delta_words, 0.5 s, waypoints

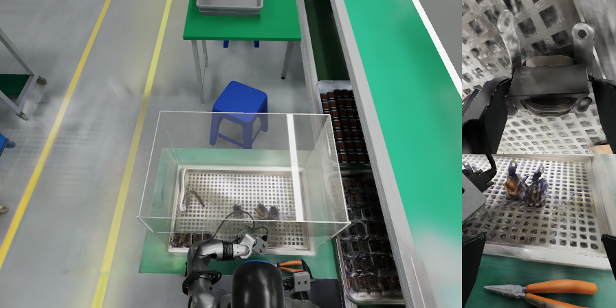R 203 1035 147, -13 32 94, 99 2 13, 82. L 40 1126 260, -9 97 23, -51 16 -84, 55. Camera 1163, -1 87 50, 100 1 0

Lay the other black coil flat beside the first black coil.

R right 0 L left 4 away 8 tipaway 1 ccw 2 open 18
